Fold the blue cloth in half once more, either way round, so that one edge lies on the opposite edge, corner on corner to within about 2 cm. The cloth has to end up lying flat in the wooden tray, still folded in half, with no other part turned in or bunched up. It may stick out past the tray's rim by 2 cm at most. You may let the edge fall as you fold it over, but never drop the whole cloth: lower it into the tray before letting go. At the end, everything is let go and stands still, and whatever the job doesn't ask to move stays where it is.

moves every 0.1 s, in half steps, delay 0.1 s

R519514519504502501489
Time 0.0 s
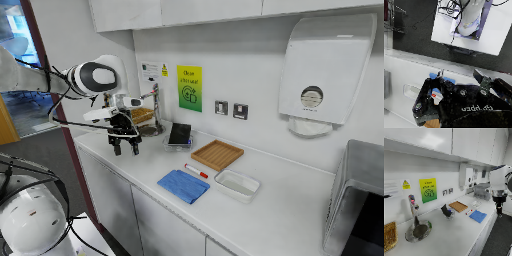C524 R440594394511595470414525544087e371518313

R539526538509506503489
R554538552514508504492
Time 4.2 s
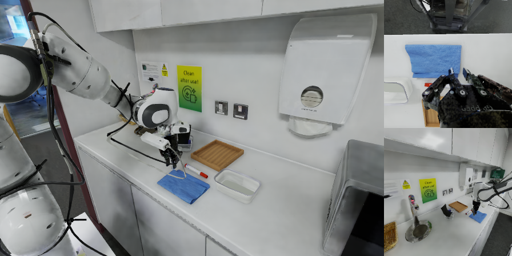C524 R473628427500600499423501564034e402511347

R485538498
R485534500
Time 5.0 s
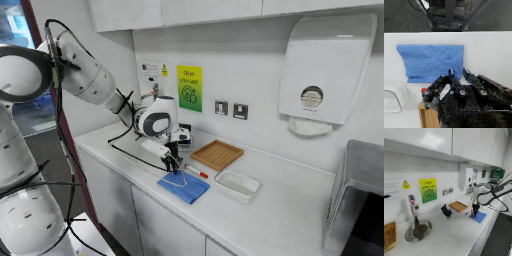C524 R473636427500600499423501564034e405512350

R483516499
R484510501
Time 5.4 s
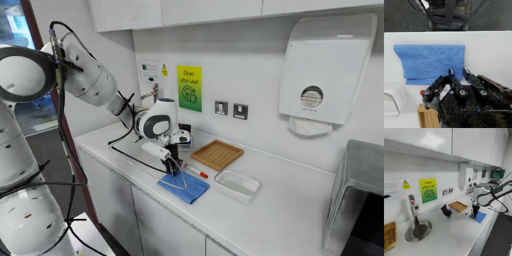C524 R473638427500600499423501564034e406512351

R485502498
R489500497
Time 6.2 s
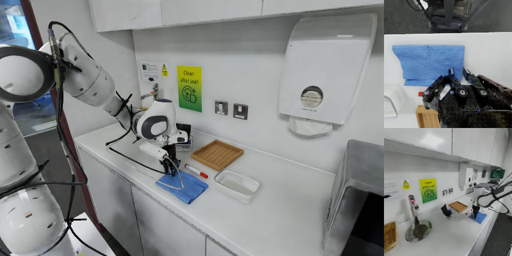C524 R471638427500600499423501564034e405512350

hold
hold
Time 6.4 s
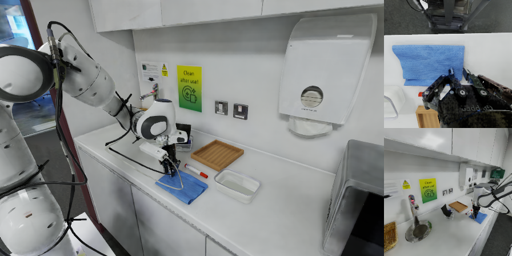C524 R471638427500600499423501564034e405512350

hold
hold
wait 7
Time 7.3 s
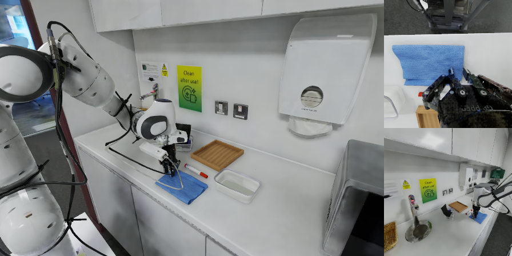C524 R471638427500600499423501564034e405512350

hold
hold
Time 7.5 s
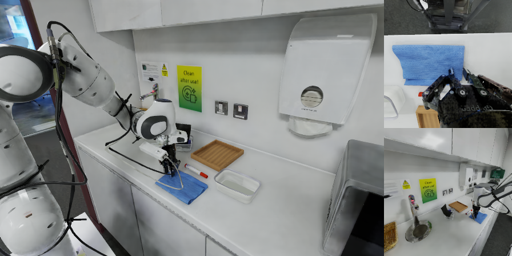C524 R471638427500600499423501564034e405512350

hold
hold
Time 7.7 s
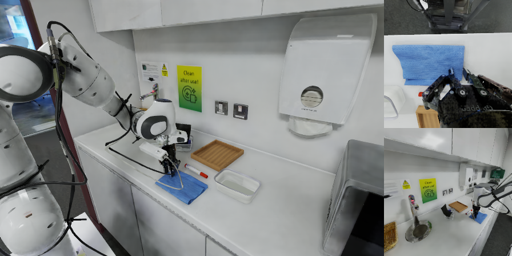C524 R471638427500600499423501564034e405512350

hold
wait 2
R503500501500500500466
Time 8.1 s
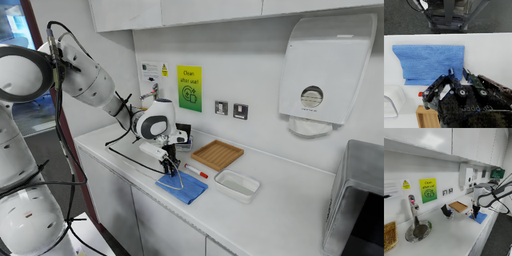C524 R471638427501600499423501564034e405512350

R503500501500500500466
R502500499500500500469
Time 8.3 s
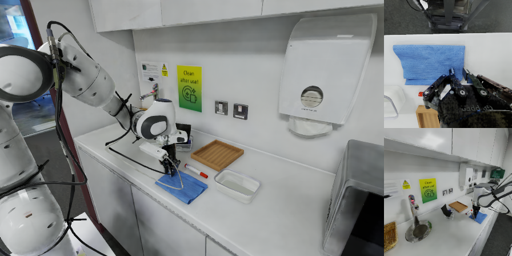C524 R471638427501600500423501564026e404512350

R501504497500500500479
R499506496500500500489
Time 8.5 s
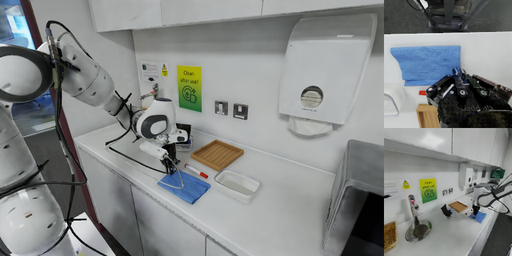C524 R471637427501600500423501564010e404512350

R499506496500500500491
R499506496500500500491
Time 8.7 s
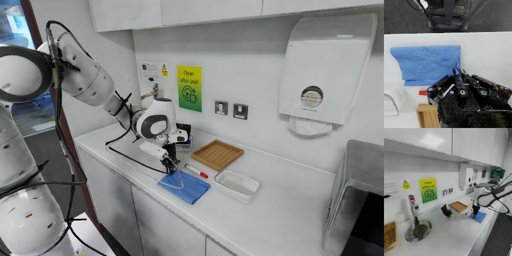C524 R471638427501600500423501564009e404512350

R499506496500500500491
R501506497
R501504497
R501504497
R501504497
R501504497
hold
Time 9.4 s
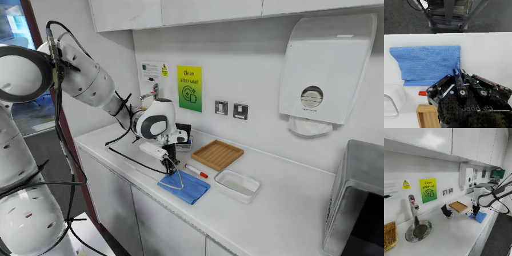C524 R471638427501600500423501564009e404512350

hold
hold
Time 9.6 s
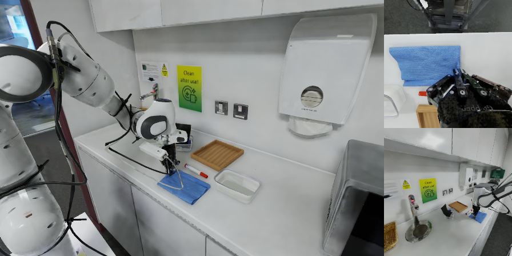C524 R471638427501600500423501564009e404512350

hold
hold
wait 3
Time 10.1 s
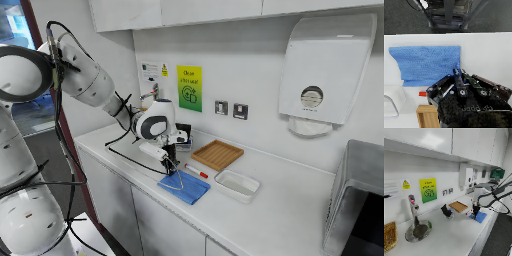C524 R471638427501600500423501564009e404512350

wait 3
R505452494
R507404489
R509358482
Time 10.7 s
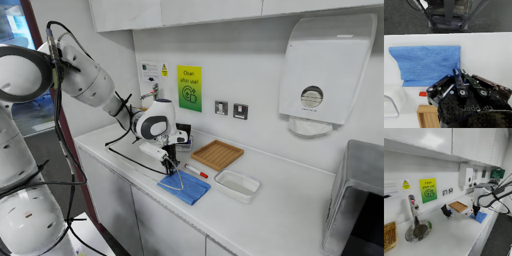C524 R471637427501600500424501565009e404512349

R509320482
R504352486
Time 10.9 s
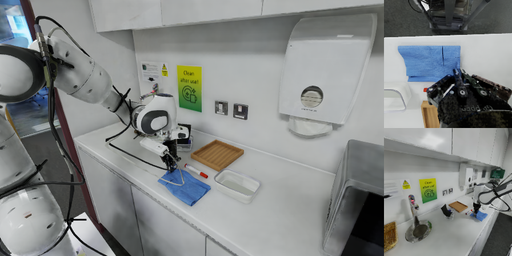C524 R473630425501600499424501565009e402511346

R500358485500492500492
R497364484500484500492
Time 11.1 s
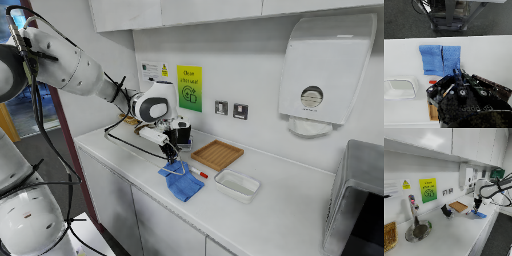C524 R474619424501600500424501565009e398511342

R500366487499470498492
R503364489499456498492
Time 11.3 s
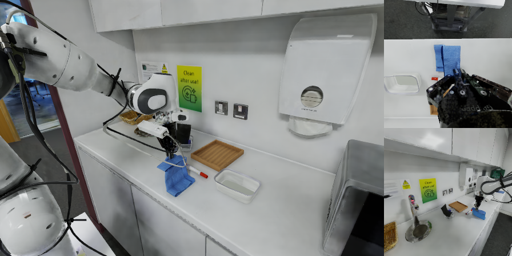C524 R474611423502600500422501562009e395510339

R506380494499448496492
R508396498499444496492
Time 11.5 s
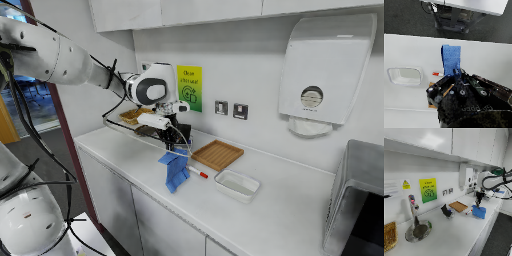C524 R475603422503600500416502554009e394510337

R507424502499442496491
R506444506499440498491
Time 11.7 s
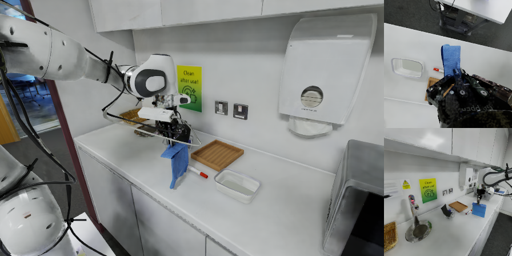C524 R477596422504600501409504542009e393510335

R505460509499440498491
R504466511499440498491
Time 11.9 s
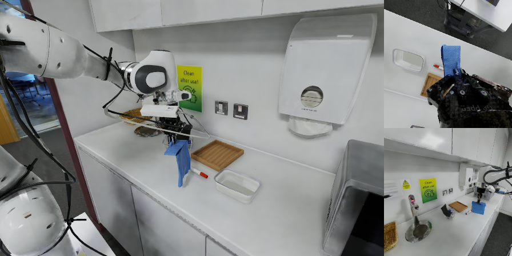C524 R478594422505600501404505529009e393510335

R506472513499440498491
R509474516499440496491
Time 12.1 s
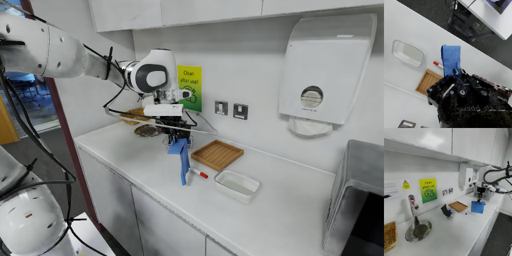C524 R479593421506600502401506515009e393510335

R515476520501440496491
R518480524501440496491
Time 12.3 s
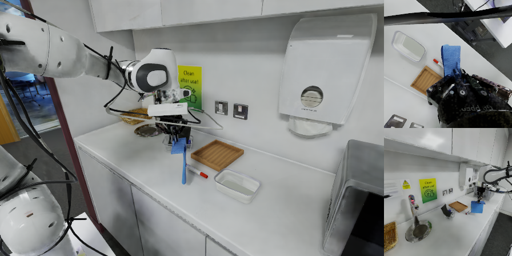C524 R480593421506600502400506501009e393510334

R519482526503442495491
R519482526503446495491
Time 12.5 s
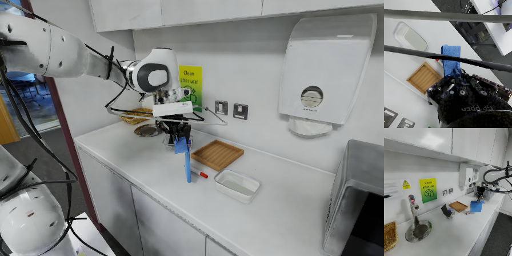C524 R481593422507600503401507487009e394510335

R515482527503456497491
R514480525503456497491
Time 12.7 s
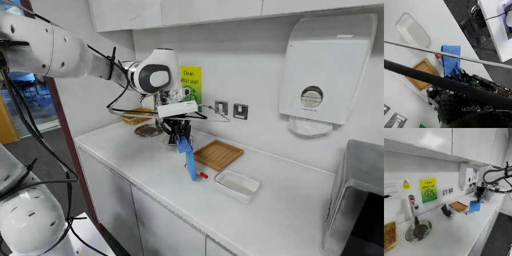C524 R483593422507600504404508474009e395510335

R515480527503456495491
R515480527503460495491
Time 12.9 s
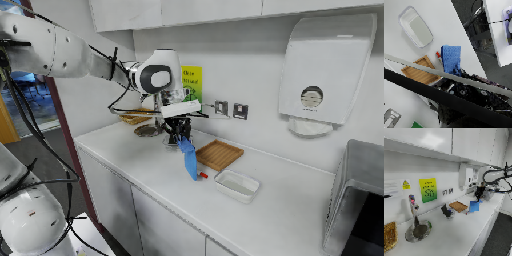C524 R484593423508600504407509465009e396510335

R508480525503472497491
R503478522503482497491
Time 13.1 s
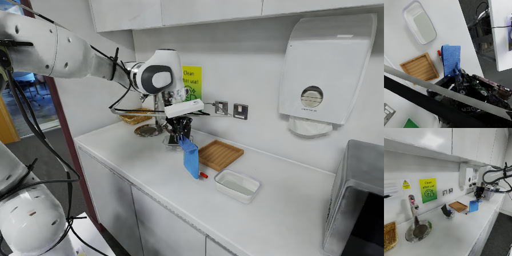C524 R485593423508600505410509457009e396510336

R500478521504490499491
R498478520504494499491
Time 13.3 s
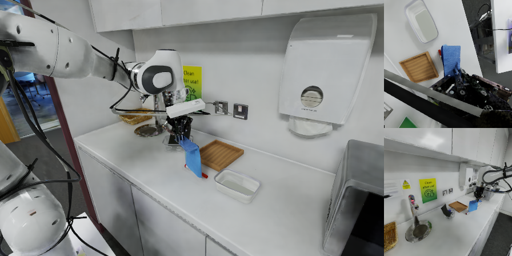C524 R485593423508600505412510454009e397510336

R498478520504494499491
R498478520
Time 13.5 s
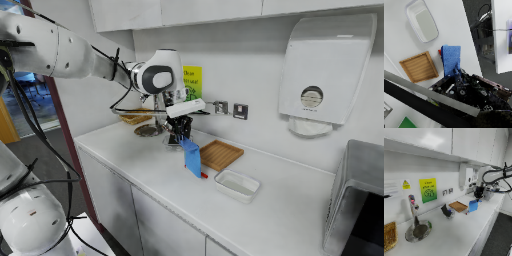C524 R486593423508600505412510453009e397510336

R499480517
R497486511
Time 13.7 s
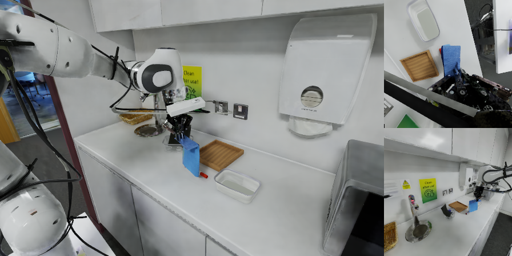C524 R486592425509599506413511452009e397510336

R497494505
hold
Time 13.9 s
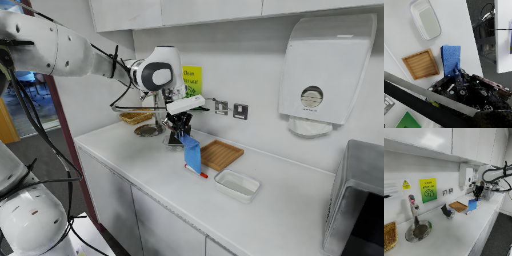C524 R486590426509599507413512451009e397510336

R497502497
R497502497
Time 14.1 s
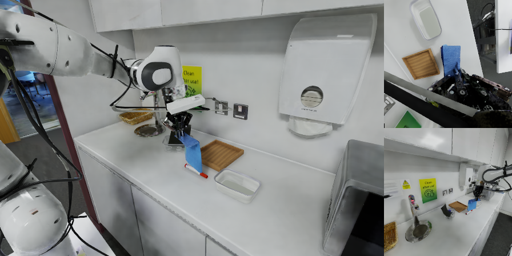C524 R486590426509599507413512451009e397510336

R497502497
R496502499
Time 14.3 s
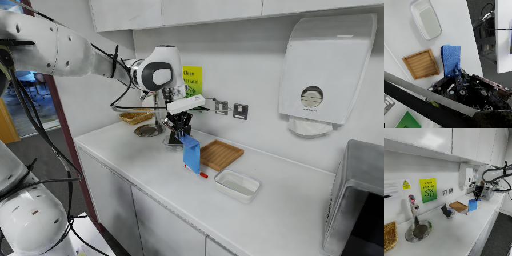C524 R486590426509599507413512451009e397510336

hold
hold
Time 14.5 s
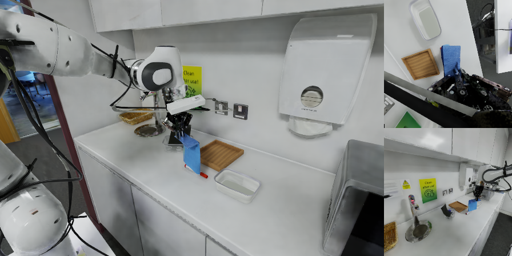C524 R486591426509599507413511451009e397510336

hold
hold
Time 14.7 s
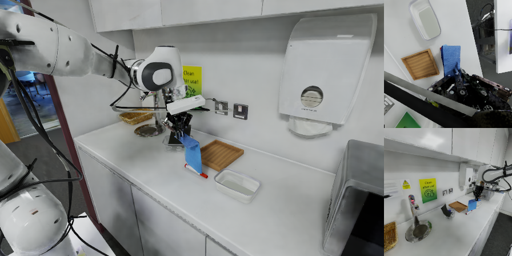C524 R486591426509599507413511451009e397510336

hold
hold
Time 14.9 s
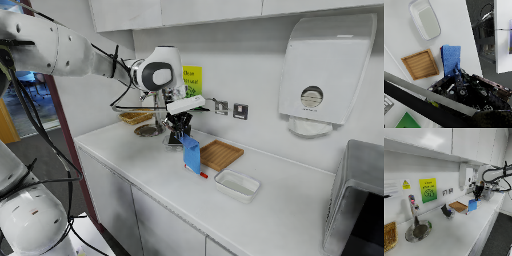C524 R485591426509599507413511451009e397510336

hold
hold
